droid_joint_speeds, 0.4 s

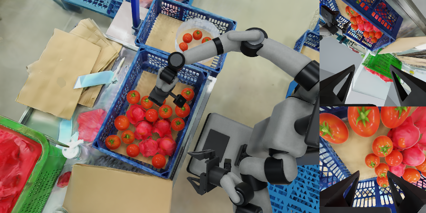R joints -78 17 -68 -69 -18 -37 -74, 497 23 348, 6 5 -100, 17 98 6, 71. L joints 47 68 126 -141 26 -38 -87, 279 266 552, 78 1 -63, -35 83 -43, 89. Camera 366 327 1448, 10 -23 -97, -92 -40 0

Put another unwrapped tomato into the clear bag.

[0.01, 0.01, 0.00, 0.01, -0.01, -0.01, 0.01, 0.21, 0.00, 0.00, 0.00, 0.00, 0.00, 0.00, 0.00, 0.01]
